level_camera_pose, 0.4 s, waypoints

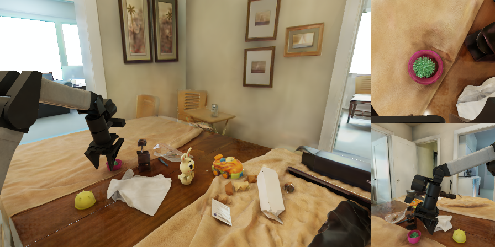R -296 376 701, 7 95 30, 98 0 -22, 56. Camera 437, 0 29 96, 100 0 0
R426594425507595530598500478056

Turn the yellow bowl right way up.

R421595398497599488597500475065
